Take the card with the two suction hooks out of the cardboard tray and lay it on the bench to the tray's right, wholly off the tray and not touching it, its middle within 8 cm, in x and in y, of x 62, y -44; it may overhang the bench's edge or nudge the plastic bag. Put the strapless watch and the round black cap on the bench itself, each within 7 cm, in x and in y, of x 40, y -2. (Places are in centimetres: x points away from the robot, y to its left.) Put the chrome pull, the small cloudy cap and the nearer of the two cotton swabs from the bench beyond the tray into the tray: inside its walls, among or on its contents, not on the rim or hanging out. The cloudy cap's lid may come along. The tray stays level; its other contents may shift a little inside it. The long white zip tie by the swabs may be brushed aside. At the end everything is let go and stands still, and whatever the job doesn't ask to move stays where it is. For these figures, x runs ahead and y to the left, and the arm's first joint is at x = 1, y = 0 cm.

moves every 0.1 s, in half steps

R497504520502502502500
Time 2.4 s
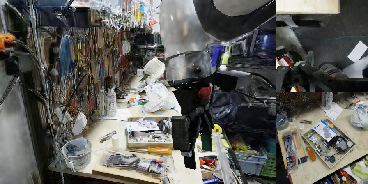C520 R532569330516594470436487424088e633486312

R492508542506504502500
R483518591512508506500
R475528633518512507500
R470534667520516509500
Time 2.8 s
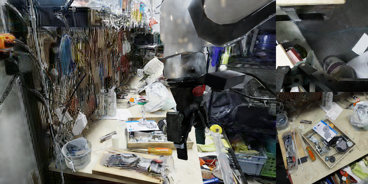C520 R530572342512596475433489427088e630486313

R467538683522516509500
R463536691522516509500
R459534694524514509500
R457532694524514509500
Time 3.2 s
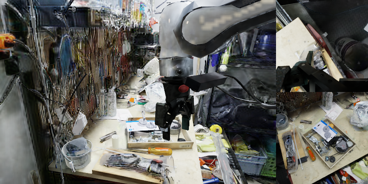C520 R526578369505599485426494433088e623485318

R455532694524514509500
R455534696524514509500
R455536698524516509500
R455538698524516509500
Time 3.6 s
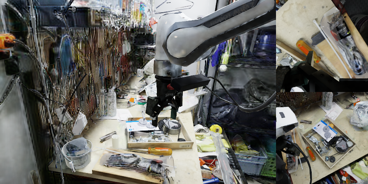C520 R521583396499600497421497439088e614485327

R455540698522516509500
R455542698522516509500
R455542700522518509500
R453546700522518509500
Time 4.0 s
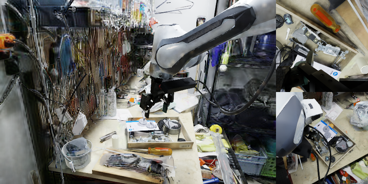C520 R517590423493599508416499446088e604489339

R453548700522520509500
R453548692520520507500
R455548686520520507500
R459538652516516505500
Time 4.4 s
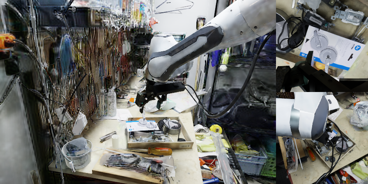C520 R512597448490598518411500454088e594496352

R466530621514514505500
R475514579510508504500
R482502549508506502500
R487492530506504500500
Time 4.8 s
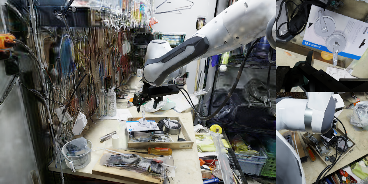C520 R510602459489597522410500457088e589501358

R493488520
R495490516
R497492514
R496496512
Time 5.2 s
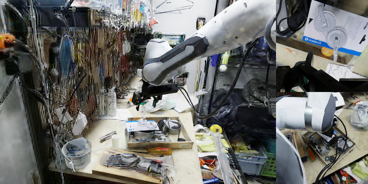C520 R509600460490597523409500458088e589501358

R498498508
R500500504
hold
hold
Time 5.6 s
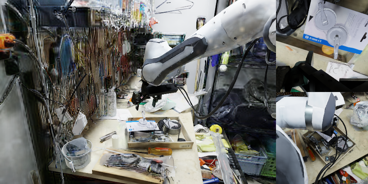C520 R508600461490597524409501458088e588502359

hold
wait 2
R498518502498500500460
R496536504498500500460
R494562510500502500460
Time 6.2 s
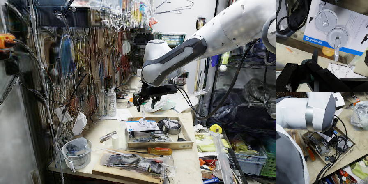C520 R509603461491597523409501458069e588503360

R491580514500502502462
R489578518502500502473
R491570518502500502483
R491544514502500502493
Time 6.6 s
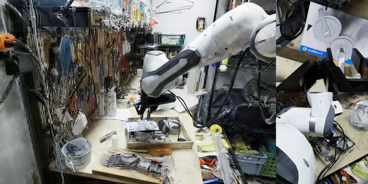C520 R508614462491597523409502459036e585506363

R492520512
R492502508
R494496506
R494496504
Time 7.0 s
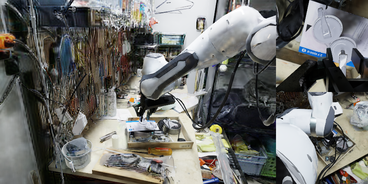C520 R508616463491597523409502459036e584508364

R496498504
R496500502
R498500502
hold
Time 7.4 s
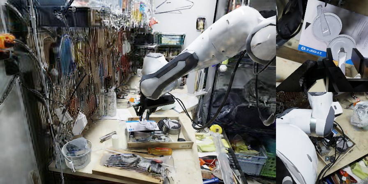C520 R507615464491597524409501459036e584508364

hold
hold
hold
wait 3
R502500498500500502464
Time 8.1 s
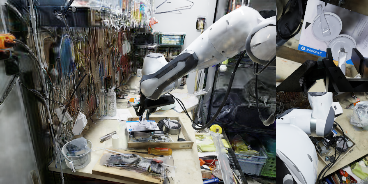C520 R507615464490597524409501459035e584508364

R502502498500500502464
R502502498500500500468
R502502496498500500478
R502502496498500500488
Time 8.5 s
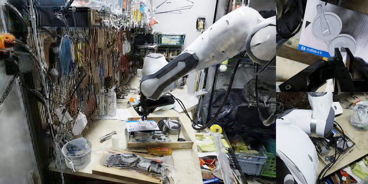C520 R507615464490596524409501459012e584508364

R502502494498500500489
R502502494498500500489
R502502494
R502502496
R502502496
R502502496
R502502496
R502502496
R502502496
R502502496
R504480496
R504458496
R530444503500502498490
R554432512502506500490
